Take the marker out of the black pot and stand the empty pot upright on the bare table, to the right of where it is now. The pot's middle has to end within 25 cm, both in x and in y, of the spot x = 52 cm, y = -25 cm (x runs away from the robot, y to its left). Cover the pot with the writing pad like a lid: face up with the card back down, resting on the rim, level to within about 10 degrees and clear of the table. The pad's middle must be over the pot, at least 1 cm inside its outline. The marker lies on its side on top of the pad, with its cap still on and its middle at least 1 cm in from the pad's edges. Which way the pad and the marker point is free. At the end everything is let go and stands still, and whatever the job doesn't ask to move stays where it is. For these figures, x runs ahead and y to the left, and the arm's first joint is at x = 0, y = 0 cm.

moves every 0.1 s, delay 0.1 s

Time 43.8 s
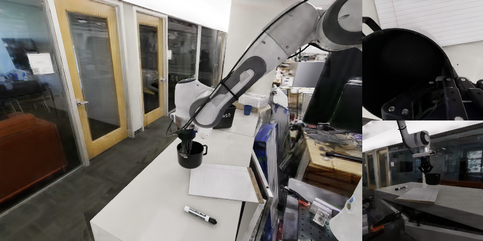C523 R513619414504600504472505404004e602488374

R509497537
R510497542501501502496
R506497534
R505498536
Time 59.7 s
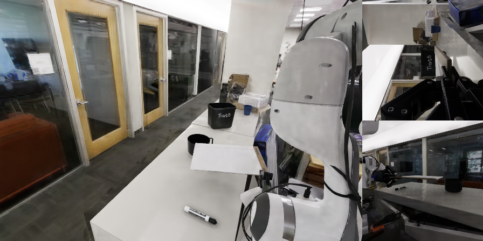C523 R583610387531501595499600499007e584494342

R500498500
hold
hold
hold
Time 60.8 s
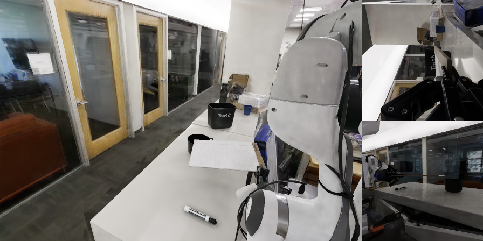C523 R581608392531498595501600501007e584495343

R480506545
R479509545
R478511545497499502494
R478512545497498502494
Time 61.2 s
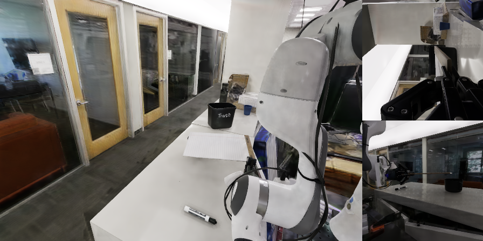C523 R575607405532496594500600504007e584495348

R478512546497498502494
R478512546497499502494
R477513546497499501494
R476513546497499501494
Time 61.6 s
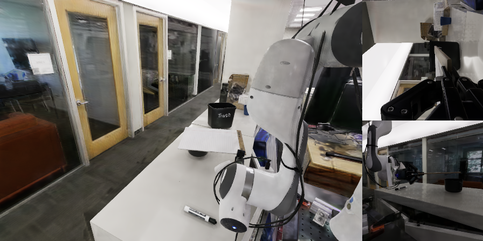C523 R569607418532496594499600505007e583497353

R476513546498498502494
R476514545498498502494
R478515542497498502494
R480515537497498501494
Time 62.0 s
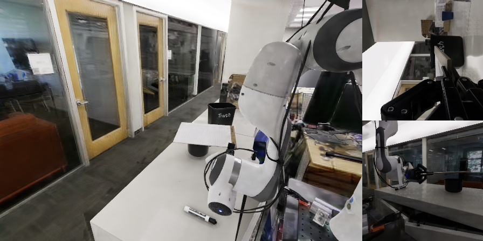C523 R563607431533495594498600506007e582499357

R484514528497498501494
R488520519497498501494
R490524512496498501494
R492527509496497501494
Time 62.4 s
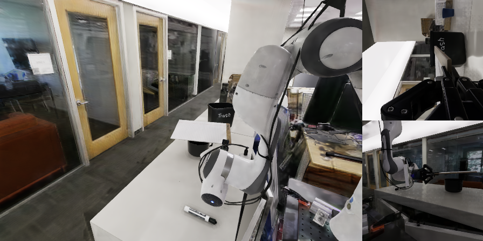C523 R560608438534495594497600507007e580502360

R493526508496497501494
R494524508497497501494
R495523507497498501494
R495520506497498502494
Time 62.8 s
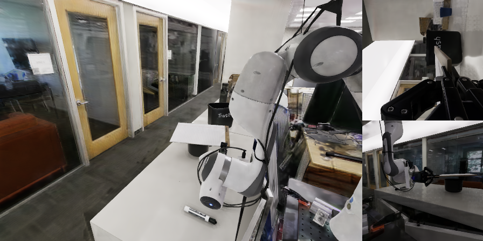C523 R559612439533495594498600506007e578505361

R496520506497498502494
R496520505497498502494
R497518505497498503494
R497516505497498503494
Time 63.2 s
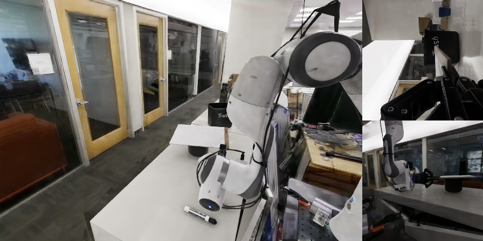C523 R558615439533495594499600506007e577507361

R498514505497498503494
R498513505497498503494
R498512505497498503494
R498512504497498503494
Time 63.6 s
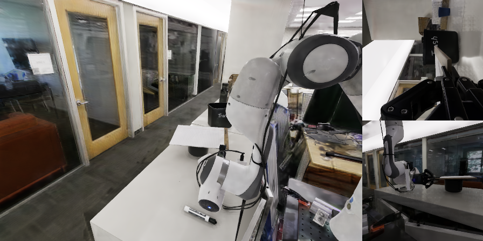C523 R558616439533495594499600506007e576508361

R499511504498498503494
R499508503499498502494
R499504501
hold
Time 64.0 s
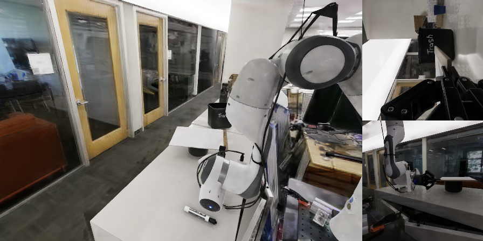C523 R558618441532497595497600504007e576508362

hold
hold
hold
hold
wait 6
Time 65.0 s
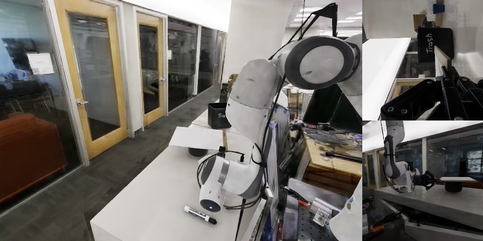C523 R558619440531498595496600504007e576509363

R501499499500500500528
R501499500500500500528
R501499500500500500526
R501499500500500500516
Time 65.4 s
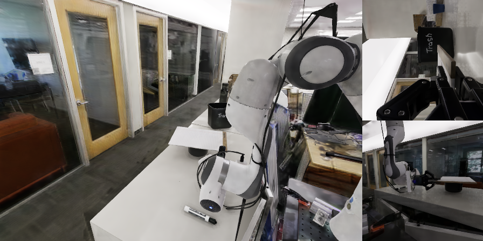C523 R557619440531498595496600504022e576509363

R501499500500500500507
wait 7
R498500489
R494500479
R490500465
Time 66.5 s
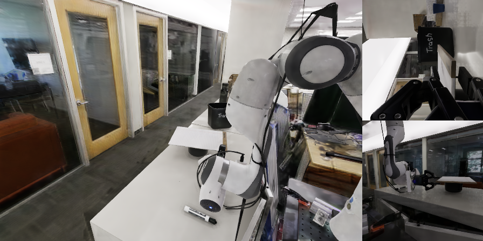C523 R557619440531498595496600503034e576508362

R488499455
R491499463
R493484471
R496469478
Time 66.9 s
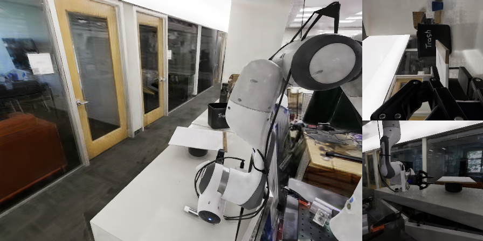C523 R553618429529498596496600503034e576508358

R496457479495503502508
R495451476489504503508
R492462470482503505506
R490477466476503507500
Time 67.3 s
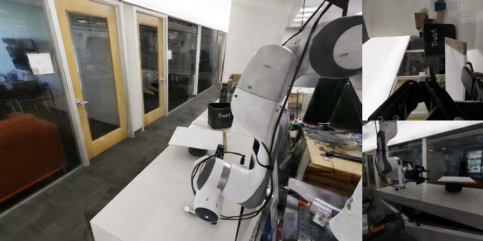C523 R550608423530501595493600501043e580500355

R490492465473502508500
R490500465472502508500
R490504466472502508500
R489505466472502508500
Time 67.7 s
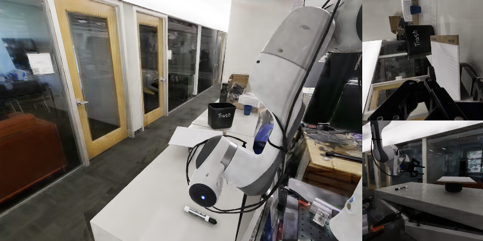C523 R545604413531526592484596478042e592488352

R488504466472501509500
R487504466473501509500
R487503466473501509500
R487502465473501509500
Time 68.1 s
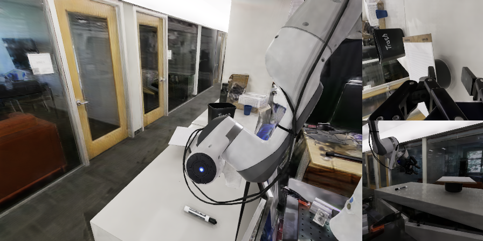C523 R541605403528551581475586455042e601481351

R486502465473501509500
R485502465473500509500
R485502466473500509500
R485502466473500510500
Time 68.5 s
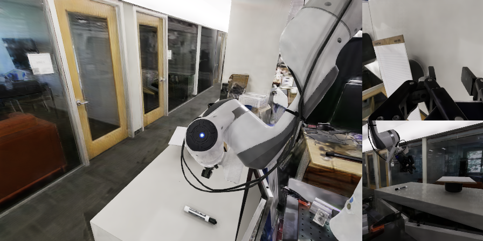C523 R537606392524573565467569435042e609477350

R484501465474500510500
R484501465474500510500
R483500464474500510500
R482500464474500510500
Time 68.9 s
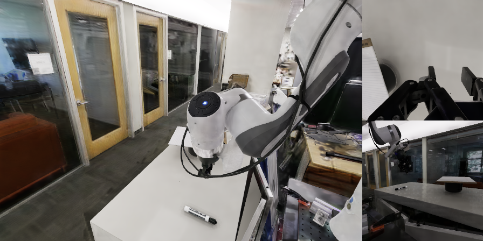C523 R532606382517589543460546421042e615474349

R482500464475500511500
R481500464475500511500
R487500475483500508500
R487501478485499507500
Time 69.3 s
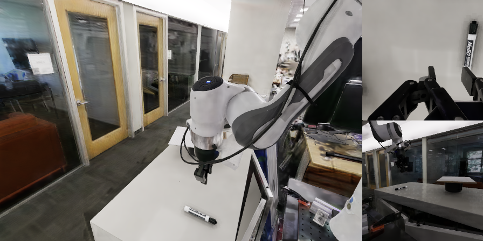C523 R527606371509598519456521413042e618473348

R487503479486499507500
R487504478485500507500
R489504483488500506500
R492507490492500504500
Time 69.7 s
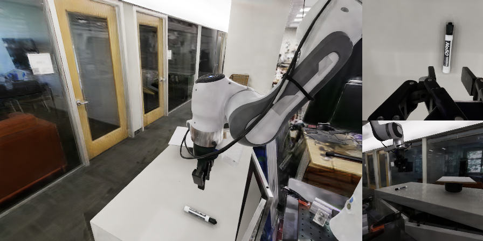C523 R525607365503600506455506411042e618473348

R494510495496499503500
R495512497497499502500
R494514497497499502500
R493515497497499502500
